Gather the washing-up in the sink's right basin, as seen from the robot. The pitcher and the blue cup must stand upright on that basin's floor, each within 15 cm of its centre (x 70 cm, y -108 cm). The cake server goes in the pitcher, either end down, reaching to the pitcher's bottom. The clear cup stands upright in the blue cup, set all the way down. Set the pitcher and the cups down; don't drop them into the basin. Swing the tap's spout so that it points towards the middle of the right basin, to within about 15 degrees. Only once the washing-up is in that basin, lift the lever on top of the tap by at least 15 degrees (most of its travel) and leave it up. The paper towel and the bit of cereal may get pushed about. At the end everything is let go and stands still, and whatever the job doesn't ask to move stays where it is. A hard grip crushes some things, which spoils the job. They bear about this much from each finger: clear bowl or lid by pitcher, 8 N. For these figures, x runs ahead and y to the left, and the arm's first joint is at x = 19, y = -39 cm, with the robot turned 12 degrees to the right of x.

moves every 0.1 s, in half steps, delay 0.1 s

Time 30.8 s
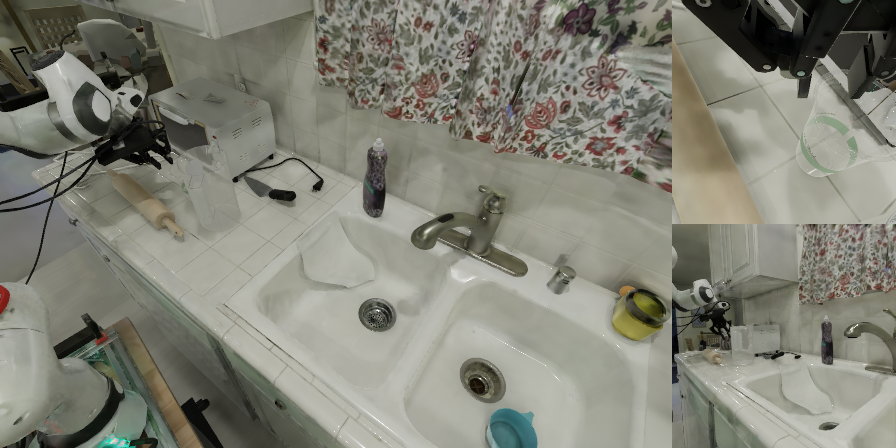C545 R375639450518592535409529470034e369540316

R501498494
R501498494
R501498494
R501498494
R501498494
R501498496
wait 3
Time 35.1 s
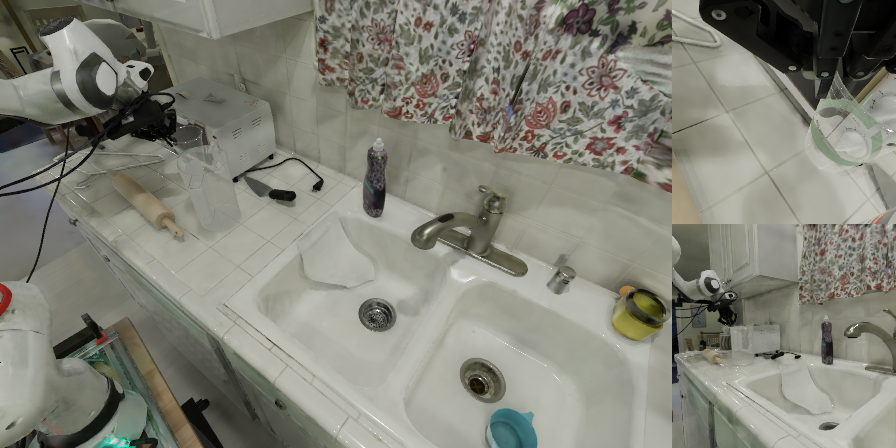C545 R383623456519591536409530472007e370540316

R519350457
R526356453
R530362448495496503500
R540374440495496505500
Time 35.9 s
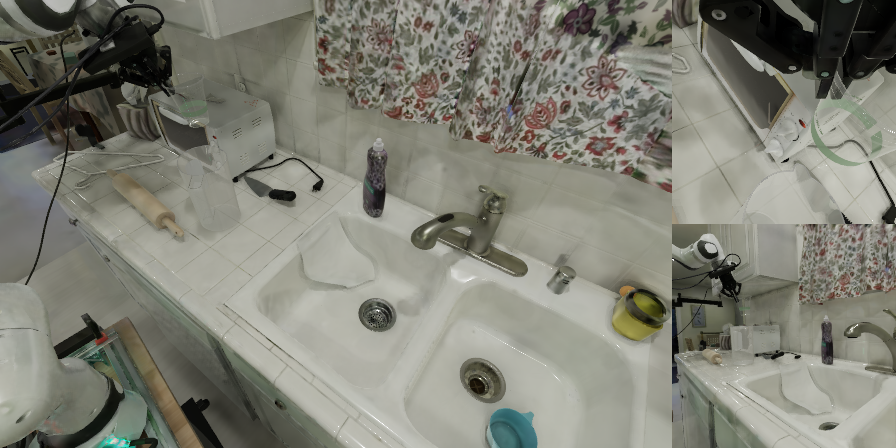C545 R399586446523591535409533474007e362540306

R471496482496494507500
R473498483496494507500
R475498483498494508500
R481496487499494506500
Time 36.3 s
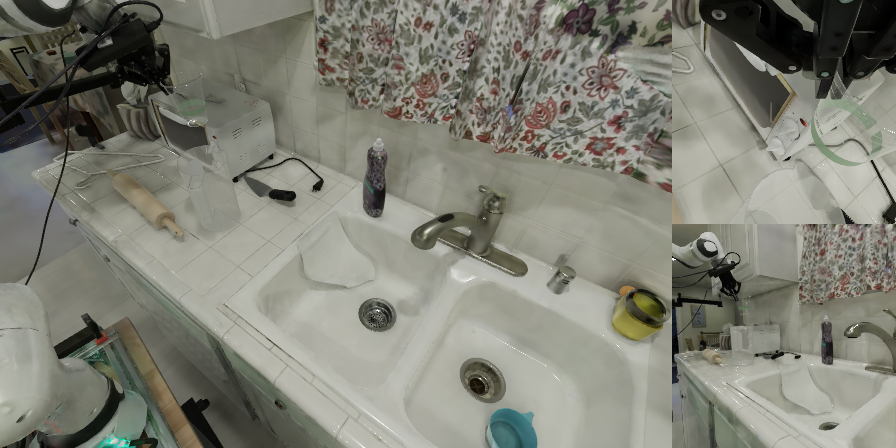C545 R398584445522591535409532473007e361540305

R490494489
R496498493
R499500496
hold
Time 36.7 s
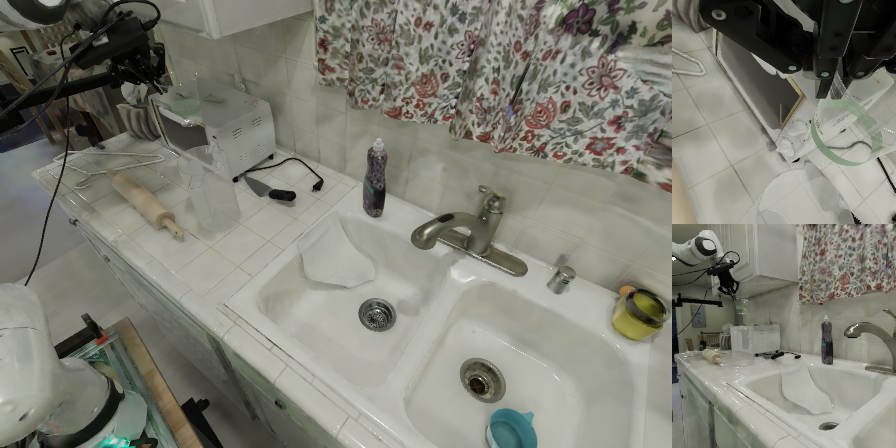C545 R396583443519592535409530471007e361540304

R502504500
R502504500
R502504500
R502504500
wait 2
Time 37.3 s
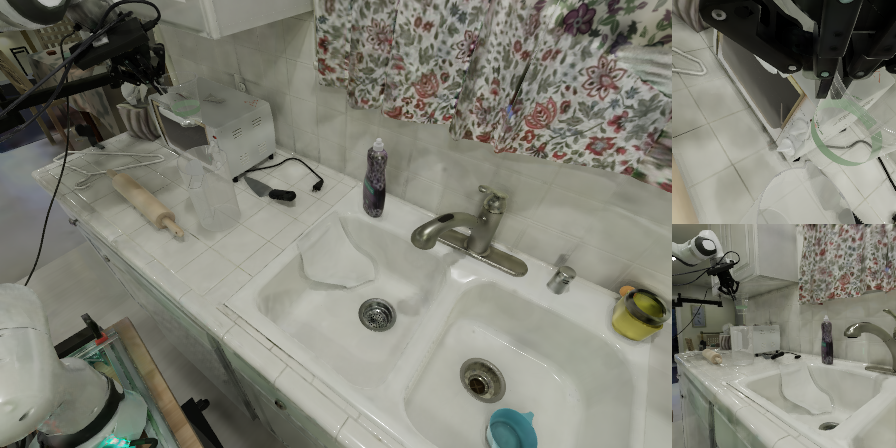C545 R396584443519592534409530470007e361540304

hold
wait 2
R524488486
R547478471500502500500
R563470456
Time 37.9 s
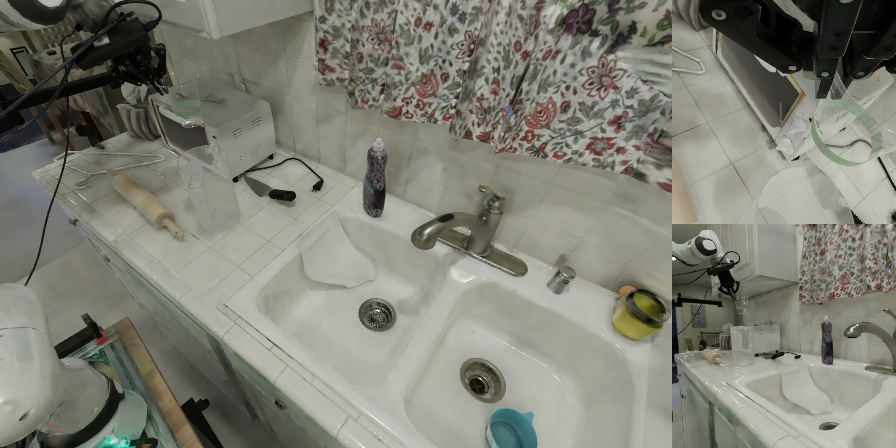C545 R398583443519592534409530471007e361540303

R570476446500504500500
R571486440
R568498437
R566510436498504500500
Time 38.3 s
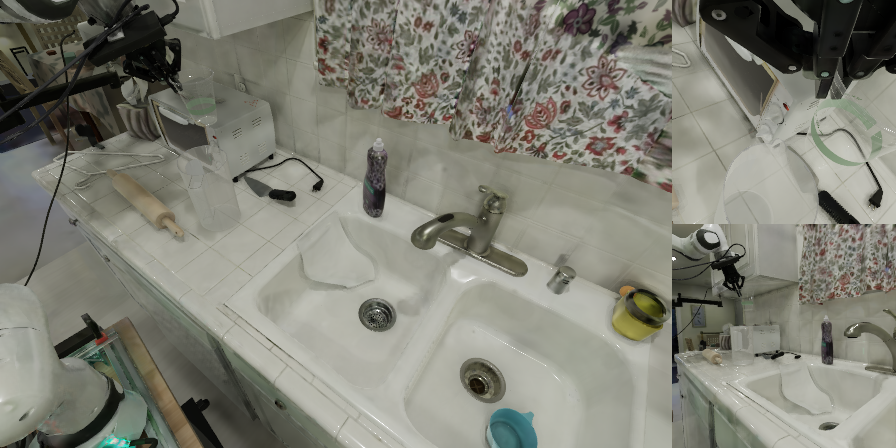C545 R410579436520592535409530472007e360540300

R565520438
R565524440
R566530443500504500500
R567534447
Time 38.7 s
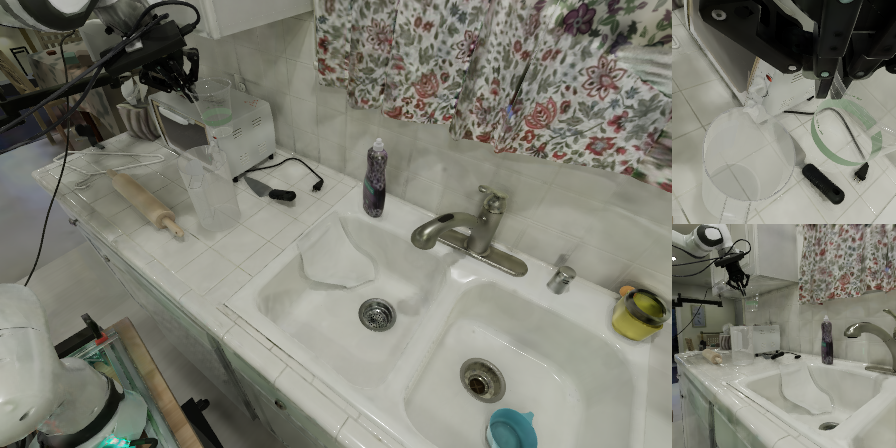C545 R420581428520592533408529474007e359541297

R566538451502504499500
R566542453
R566544453503504497500
R565544455503506497500
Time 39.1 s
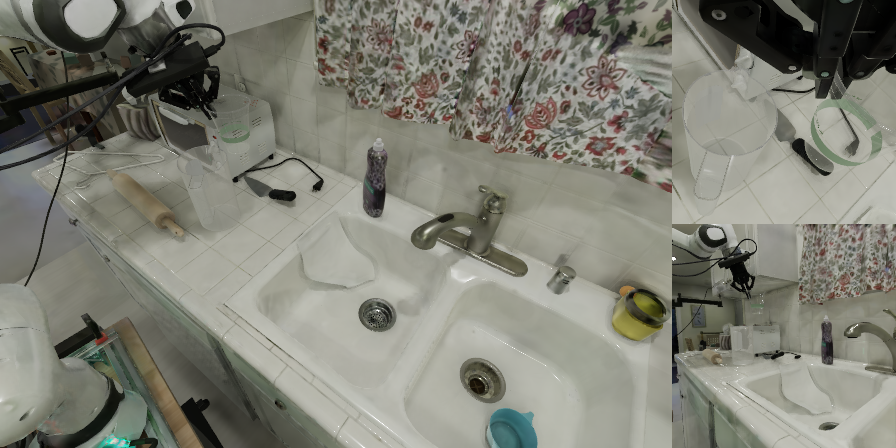C545 R431586419520593532407528475007e358541295

R565546455503506497500
R567546455503506497500
R568546453503506497500
R570548454503506497500
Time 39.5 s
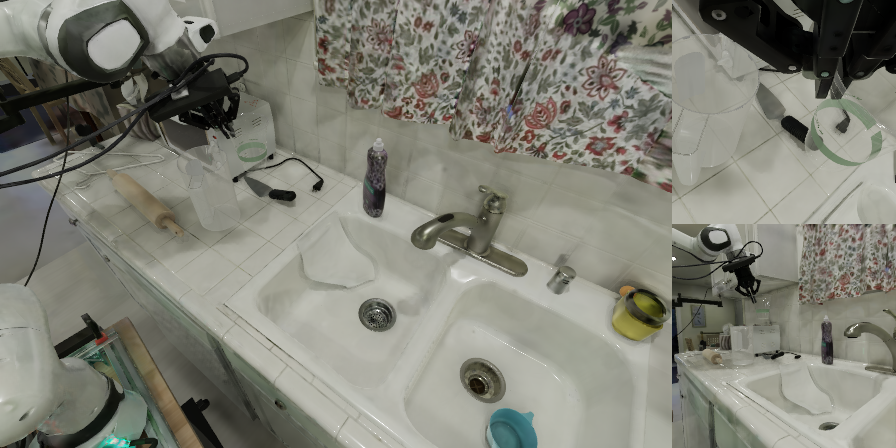C545 R442594411521593532407528478007e359541293

R570550454503508497500
R567550455501508496500
R567550455501508496500
R569552458501508496500
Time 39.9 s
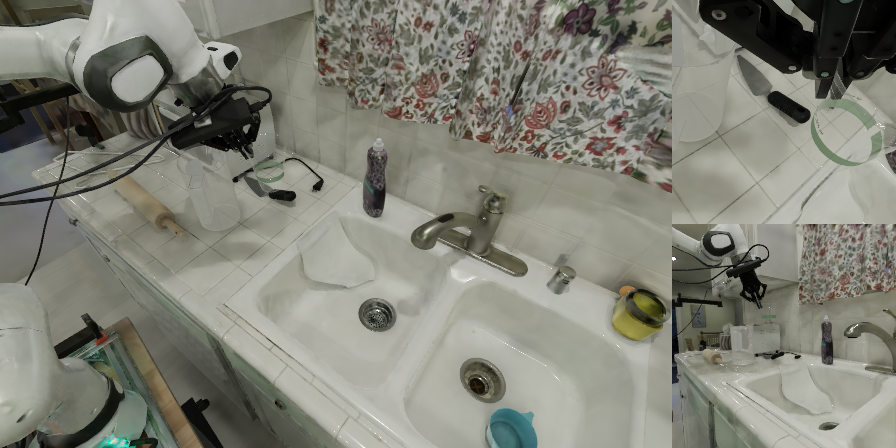C545 R451601405521593531406528482007e359541293

R571552458501508496500
R574554459501510496500
R576556462501510496500
R576556462499510496500
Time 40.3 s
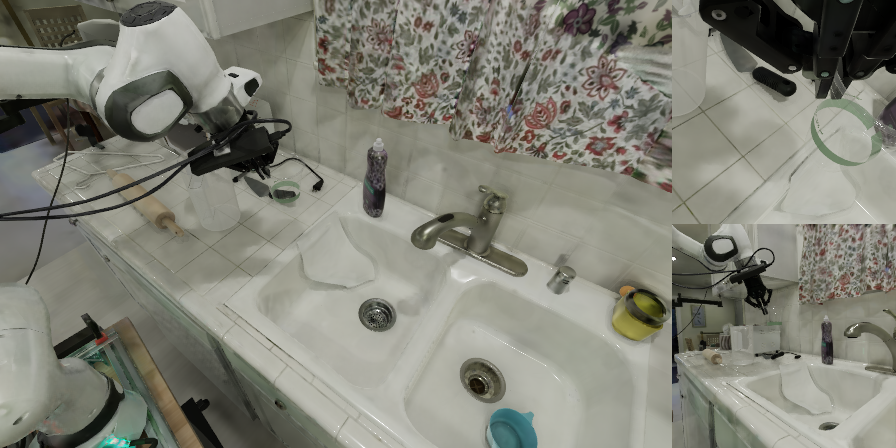C545 R462610396523592531405528487007e361540293

R576556460499512496500
R578556460499514496500
R579554458497514495500
R579552456497518495500
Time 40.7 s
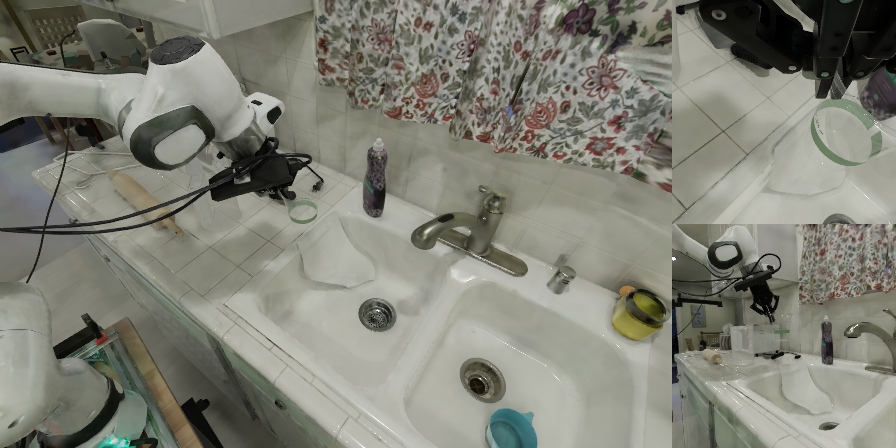C545 R472618389525592530404528494007e364539295

R582552455497520495500
R584550453495522495500
R585546452495528495500
R587544452495532495500
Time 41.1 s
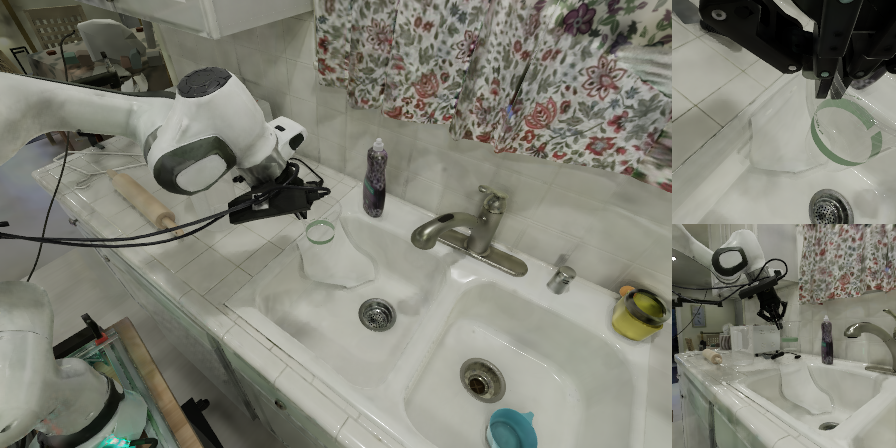C545 R480625383527592528404528502007e368539298

R584540455497534495500
R584534453497540495500
R589528452497546497500
R572518467497538497500
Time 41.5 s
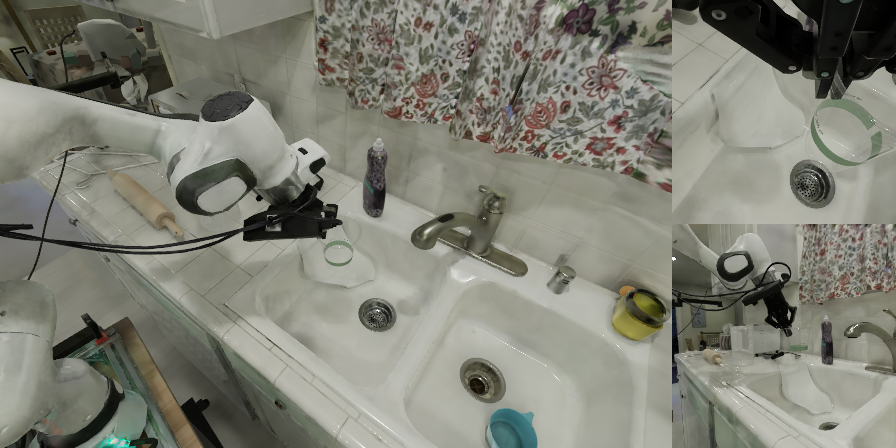C545 R492632373532592522406528520007e374538302

R578512468497540497500
R585508468497542495500
R576504476497536495500
R582508471497534495500
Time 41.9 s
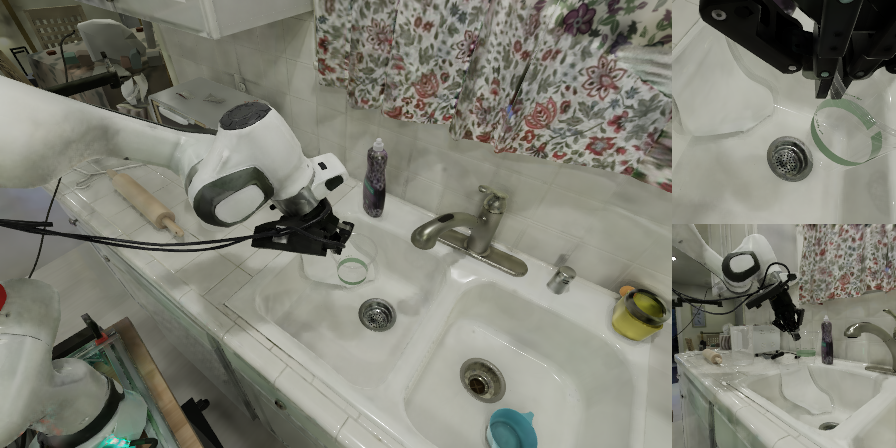C545 R501635366535592514412528538007e379538305

R587510468499534498500
R594512464499534498500
R599518461499530498500
R601522460497526497500
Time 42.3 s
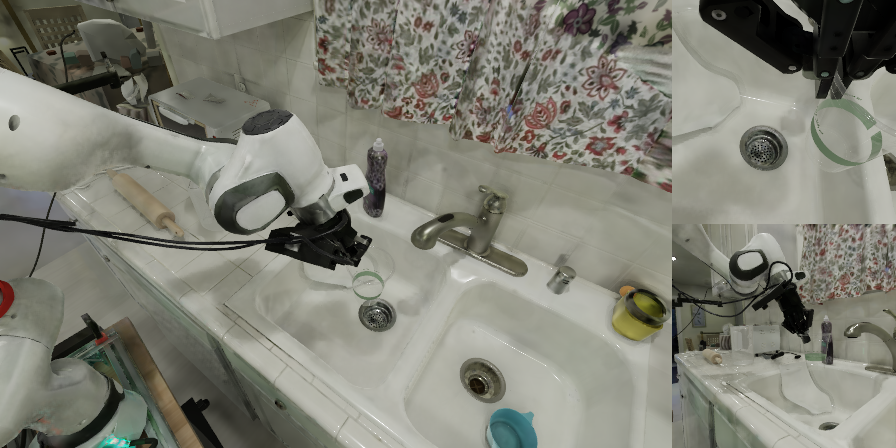C545 R510636359537592508420528552007e385538307

R603526460497522497500
R604528458497520495500
R606532459499516496500
R604532458499514496500
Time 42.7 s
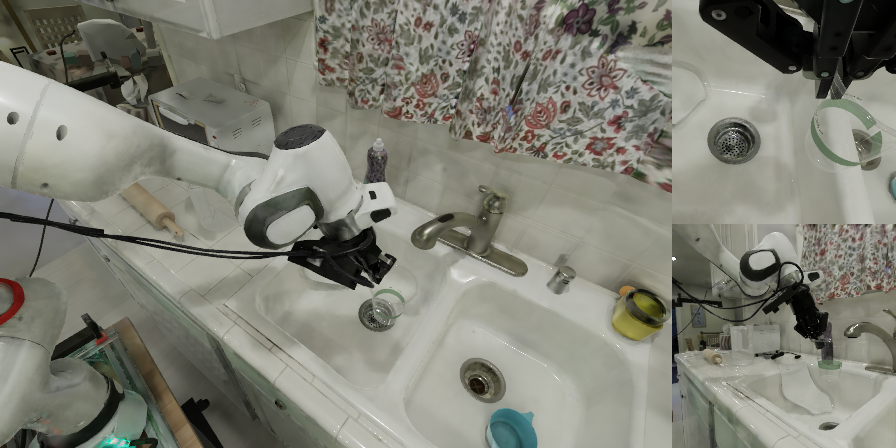C545 R521640351538593503426528561007e394539308

R604534458499512496500
R606536459497510495500
R605536461497510497500
R605538461497508497500
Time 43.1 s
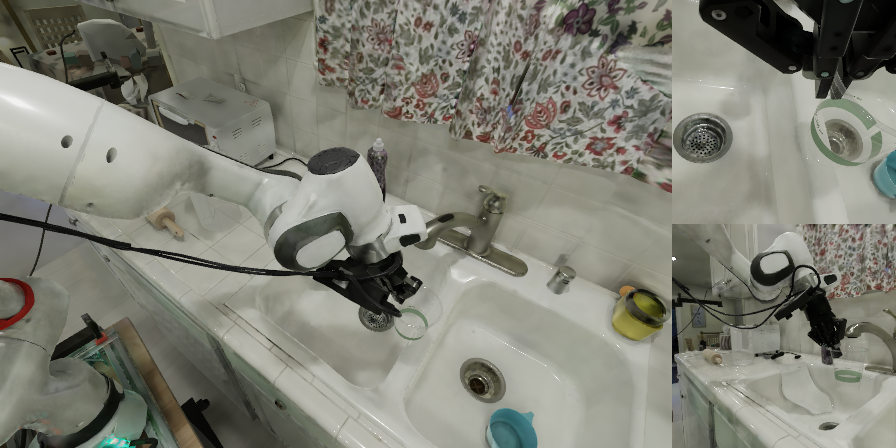C545 R533645343538593501430528565008e404542309

R605538461499506496500
R606540459497504495500
R604542458
R604542458497502497500
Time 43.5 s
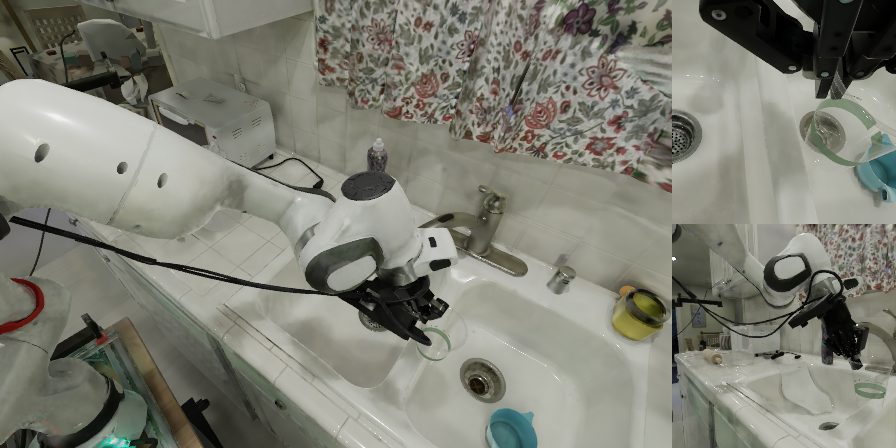C545 R544651336538593499433528568008e415546309

R603542460
R605544461
R605544461499500496500
R603546460
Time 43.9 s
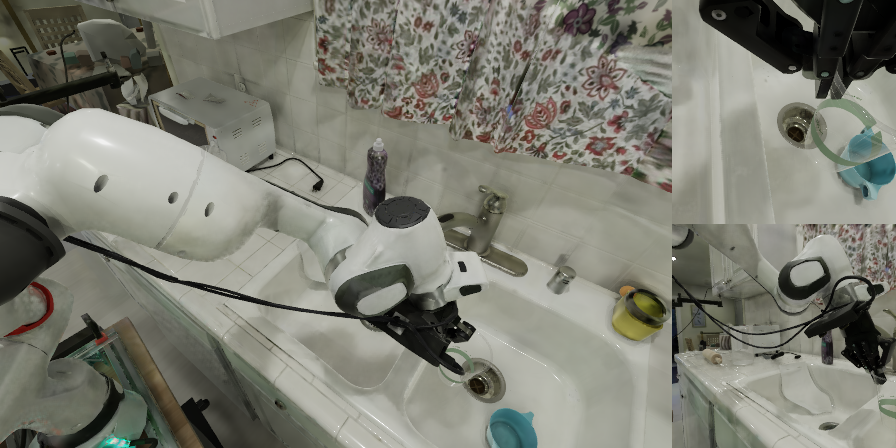C545 R555657328538593497434529569008e424552309

R603548462
R603550462
R604550465
R604552465
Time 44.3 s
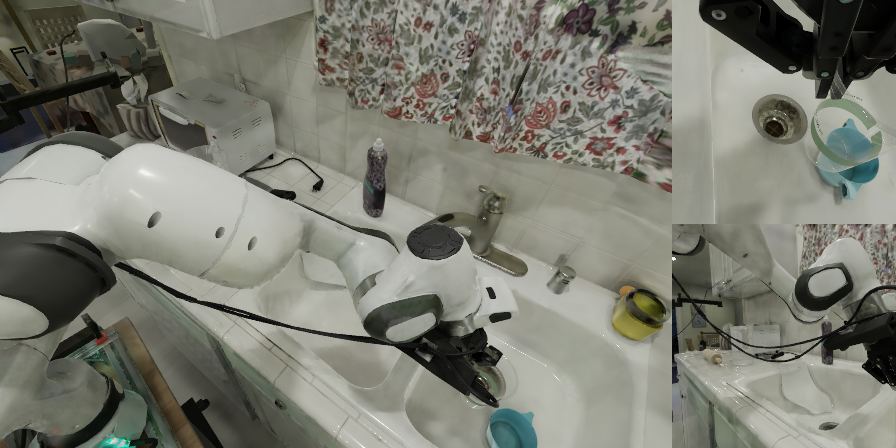C545 R564662321538592496434530569008e433558308

R602554464
R595552469
R578540479
R568538486
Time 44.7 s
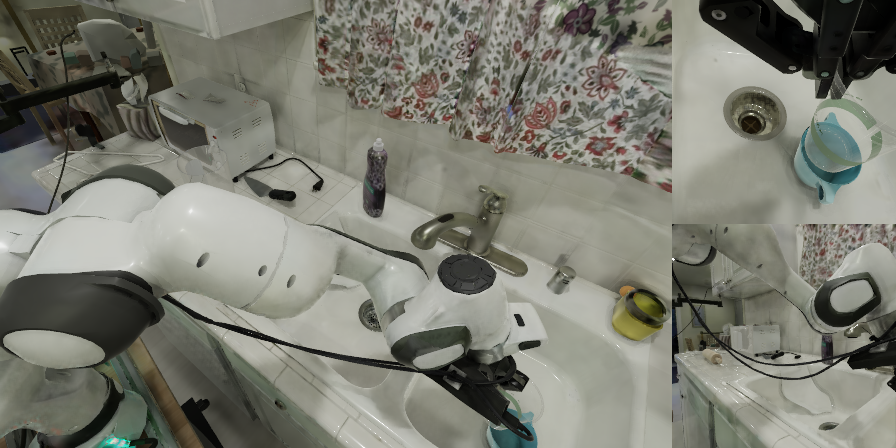C545 R577670313539592496434531569008e443568305

R556534492
R549532494
R543530494
R538526495
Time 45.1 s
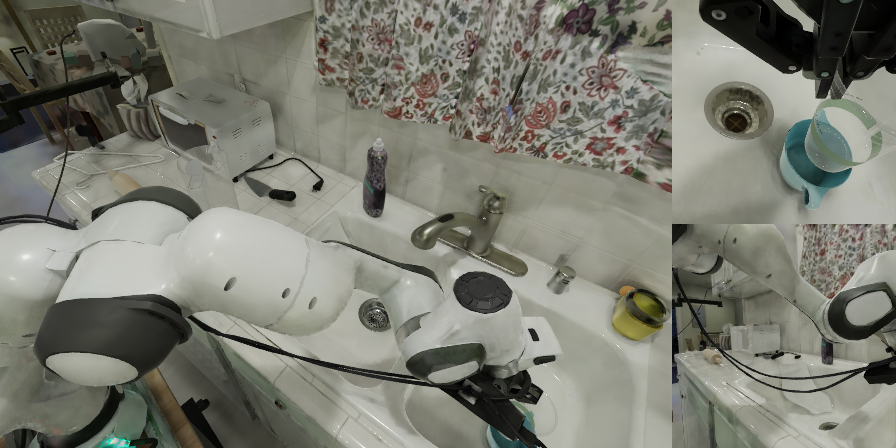C545 R583675310540591496435532569008e447574304

R534522496
R532520498
R529520499
R527520499
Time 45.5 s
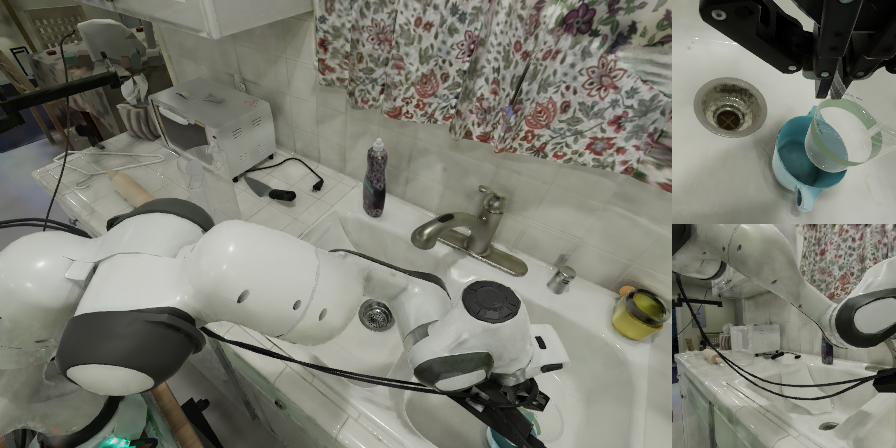C545 R586677309540591496435532569008e450578304

R525520500
R520516501
R517512504
R515508506
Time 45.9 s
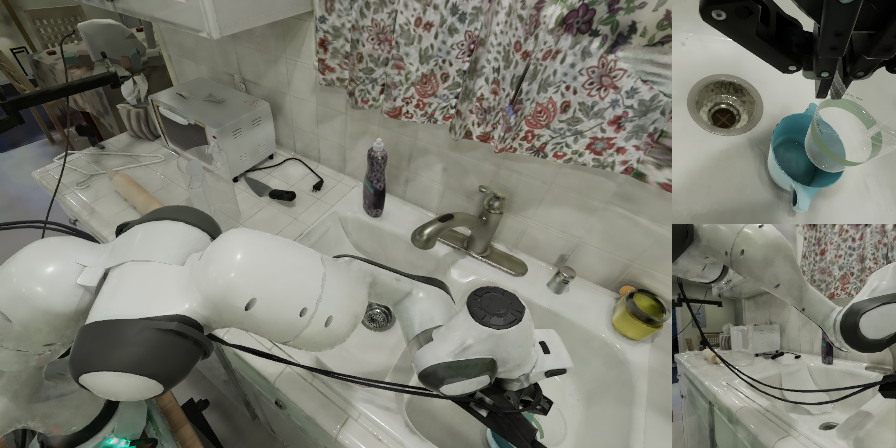C545 R587679308540591496435532569008e451580304

R513506507
R511504507
R511506507
R509506504
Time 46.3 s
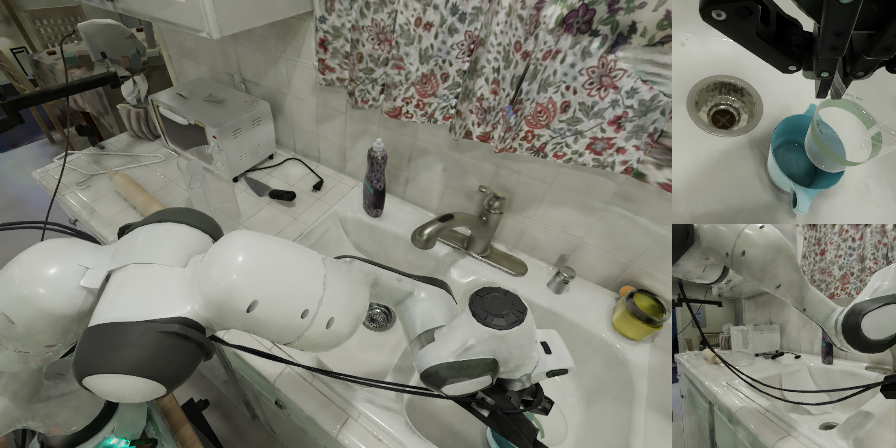C545 R588679308540592496435532569008e452581303

R508506502
R506504501
hold
hold
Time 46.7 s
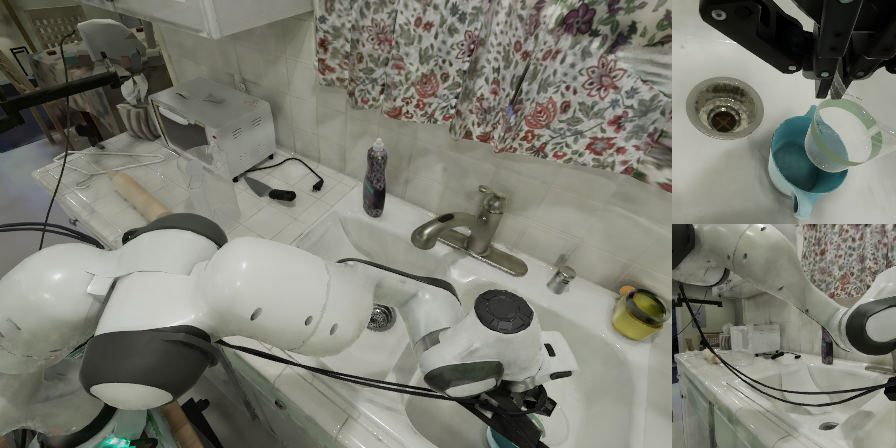C545 R589680308539592498434530569008e453583303

hold
hold
hold
R496498499
R496498499
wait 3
R501528504
R505554512
R507566514
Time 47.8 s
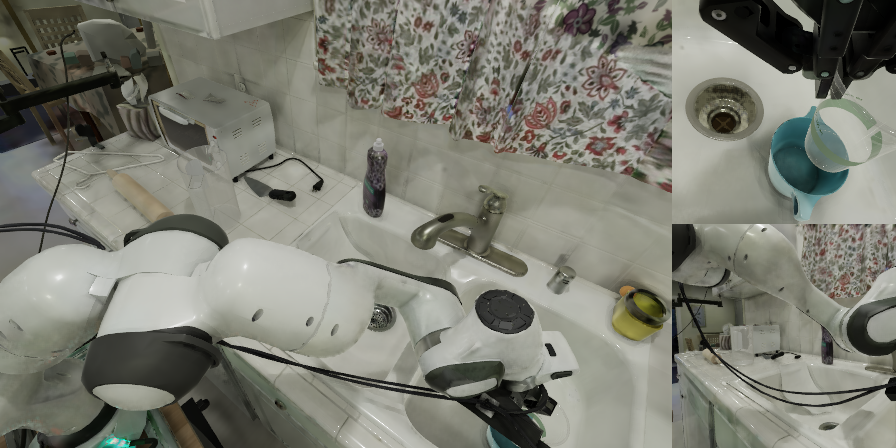C545 R589681309539592498434530569008e453584303

R511572513
R516566508
R521556505500502494500
R522546502500502494500
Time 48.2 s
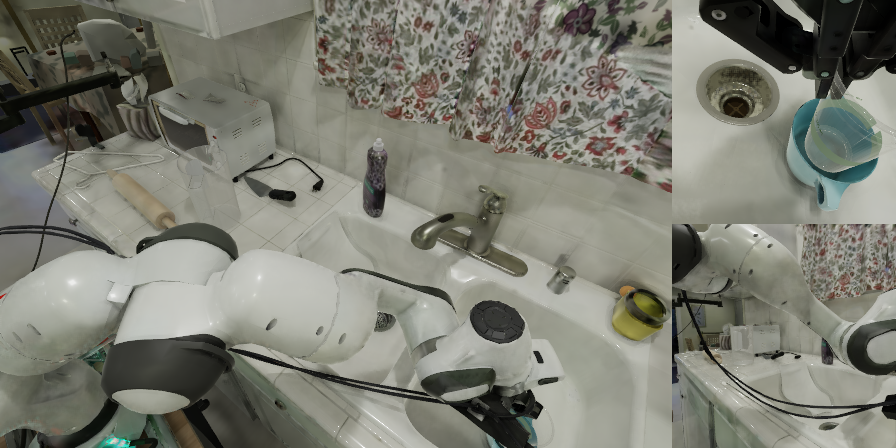C545 R588691310536593498433528569008e455588303

R522536502500502492500
R522528502500502492500
R520524501500502492500
R520522501498502491500
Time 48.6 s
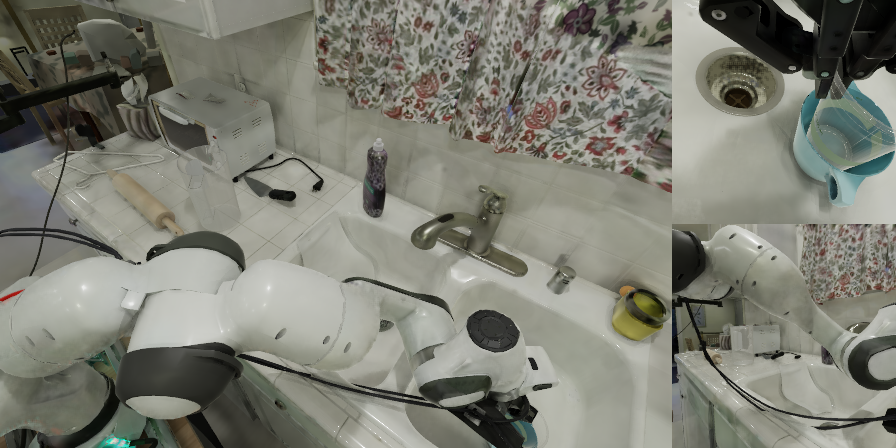C545 R588696310536593498433527569008e456591303

R520520501498502491500
R518522501498502493500
R518520501498502493500
R518514501498502493500
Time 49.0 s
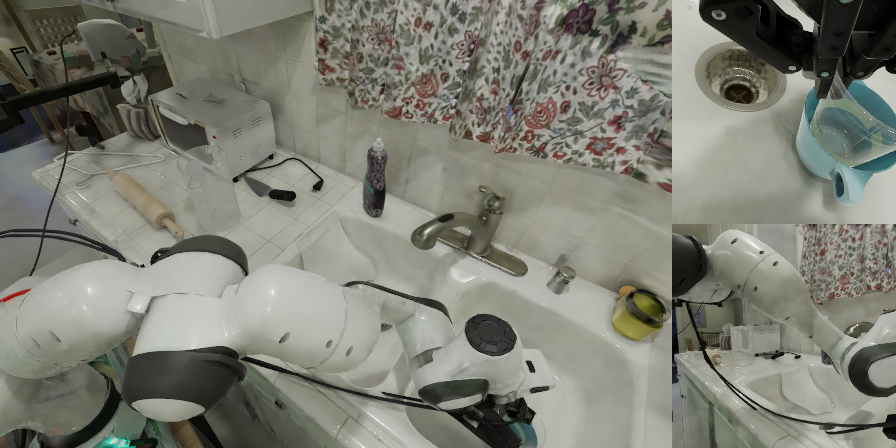C545 R588699310536593499433527569008e457593303

R518510501498502491500
R518506501498502491500
R518504501498502491500
R516502500498502493500
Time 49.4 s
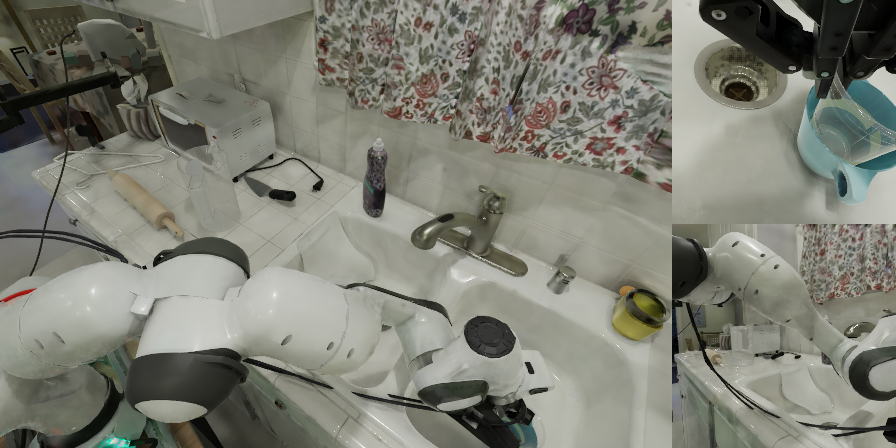C545 R588701310536593499433527569008e457594303

R516502500498502493500
R514504502500502494500
R510504502
R506504500
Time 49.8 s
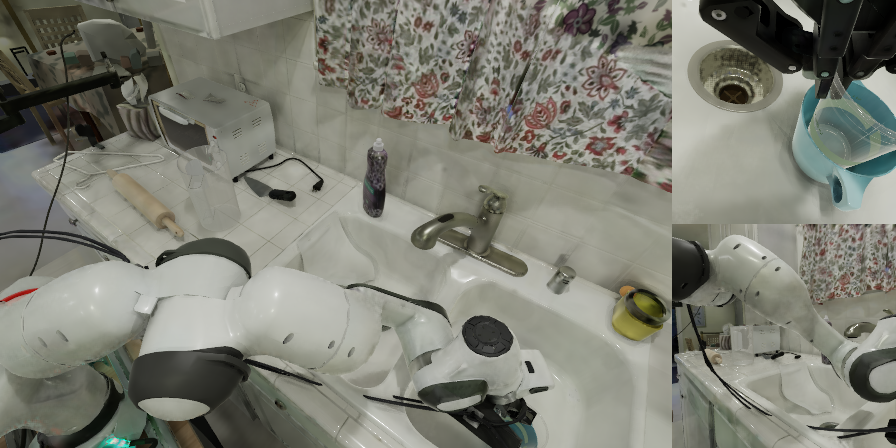C545 R590700310538592498433529568008e458595304

hold
hold
hold
hold
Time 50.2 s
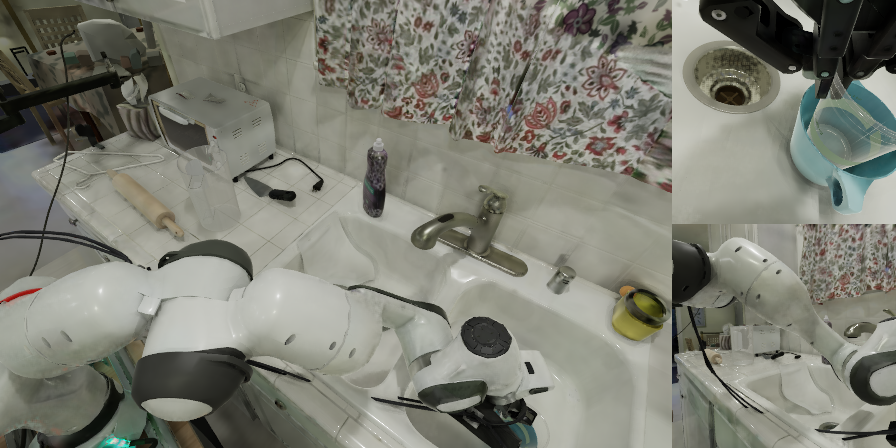C545 R591701310540592498434530569008e458596304

hold
hold
R498500501500500502526
R498500501500500502526
R498500501500500502523
